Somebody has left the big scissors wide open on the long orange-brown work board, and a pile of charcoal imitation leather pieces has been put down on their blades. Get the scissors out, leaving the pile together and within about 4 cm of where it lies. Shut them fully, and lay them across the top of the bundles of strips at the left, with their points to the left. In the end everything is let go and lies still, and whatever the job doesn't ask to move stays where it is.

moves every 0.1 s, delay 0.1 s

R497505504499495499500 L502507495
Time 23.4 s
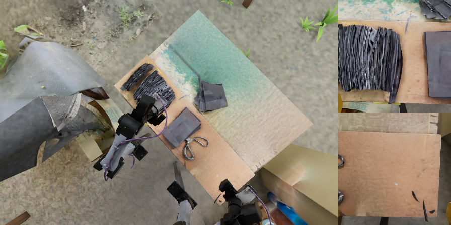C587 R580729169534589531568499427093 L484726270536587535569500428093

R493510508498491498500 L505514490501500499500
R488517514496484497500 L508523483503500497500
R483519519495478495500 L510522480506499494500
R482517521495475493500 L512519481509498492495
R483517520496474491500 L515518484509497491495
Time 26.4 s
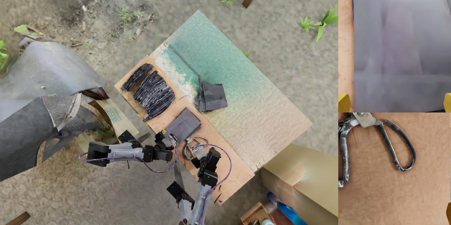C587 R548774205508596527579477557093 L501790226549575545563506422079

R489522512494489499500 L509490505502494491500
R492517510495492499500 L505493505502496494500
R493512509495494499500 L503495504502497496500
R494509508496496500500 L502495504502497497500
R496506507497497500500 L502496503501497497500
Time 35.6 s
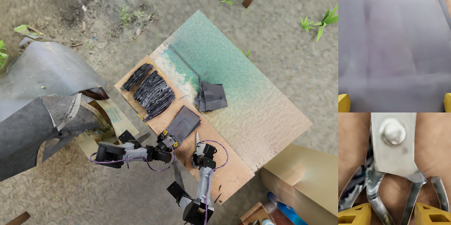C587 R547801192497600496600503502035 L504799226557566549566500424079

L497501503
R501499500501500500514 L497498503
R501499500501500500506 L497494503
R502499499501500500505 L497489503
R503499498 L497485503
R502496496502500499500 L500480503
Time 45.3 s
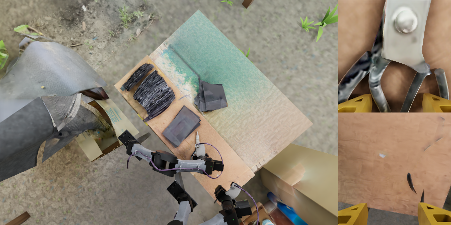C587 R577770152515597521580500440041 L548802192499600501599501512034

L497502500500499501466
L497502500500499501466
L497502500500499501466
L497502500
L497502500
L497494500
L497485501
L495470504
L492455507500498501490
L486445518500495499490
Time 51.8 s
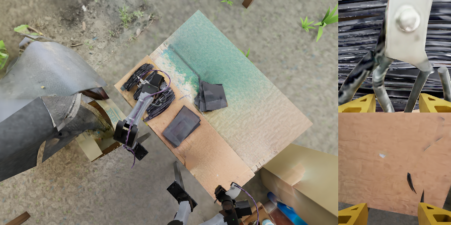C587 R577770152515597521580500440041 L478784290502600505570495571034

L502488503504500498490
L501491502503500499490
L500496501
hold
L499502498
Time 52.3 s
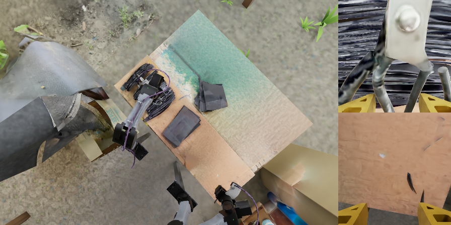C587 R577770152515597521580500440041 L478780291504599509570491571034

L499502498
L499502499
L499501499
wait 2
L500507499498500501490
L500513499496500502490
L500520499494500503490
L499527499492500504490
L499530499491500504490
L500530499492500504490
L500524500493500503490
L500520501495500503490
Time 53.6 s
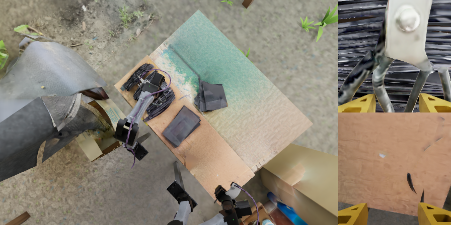C587 R577770152515597521580500440041 L478786291501600503570497571034

L500518500495500503490
L500516500496500502490
L500514501496500502490
L500513501496500502490
L500513500496500502514
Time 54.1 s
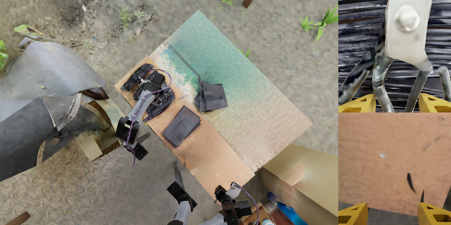C587 R577770152515597521580500440041 L478788291501600502570498571034

L500513499496500502506
L500512498496500502505
L500511496496500502500
L502506494498500501500
L503500493
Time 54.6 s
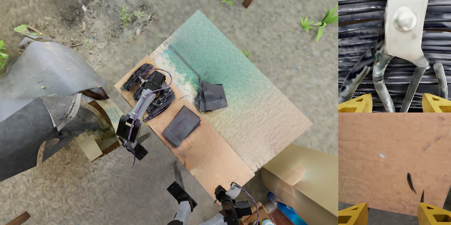C587 R577770152515597521580500440041 L478790291500600500570500571040

L505491491502500499500
L505485490504499498500
L506470490508499496500
L504457490512499494500
L502449492514498493500
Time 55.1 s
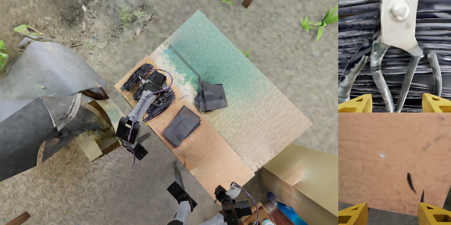C587 R577770152515597521580500440041 L480784291503600506571494570040

L500449492514498492500
L499461491511498494500
L499470490508498495500
L499484490504498497500
L499493491
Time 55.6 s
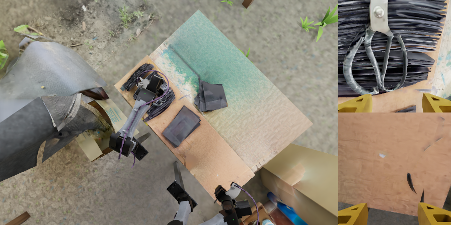C587 R577770152515597521580500440041 L481768292511597523570476567040

L499498491
L499499490
L499499490
L499499490
L499499491
L499498494
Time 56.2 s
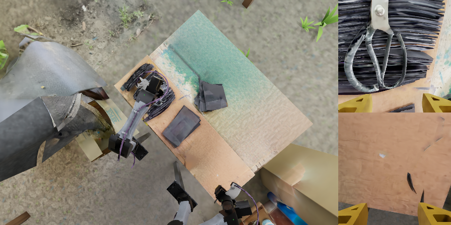C587 R577770152515597521580500440041 L480768291511597523569476568040

L500499496
L500500498
L500501498
hold
hold
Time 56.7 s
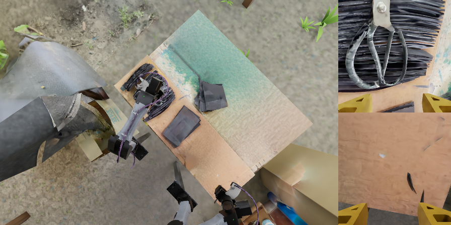C587 R577770152515597521580500440041 L481767290512597524568475569040

hold
hold
hold
hold
hold
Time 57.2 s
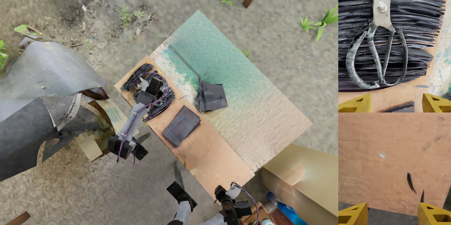C587 R577770152515597521580500440041 L481767290511597523568475569040

hold
hold
hold
hold
hold
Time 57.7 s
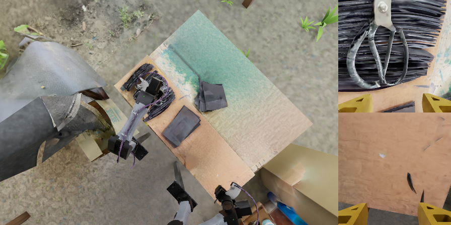C587 R577770152515597521580500440041 L480767290511597523568476569040

done
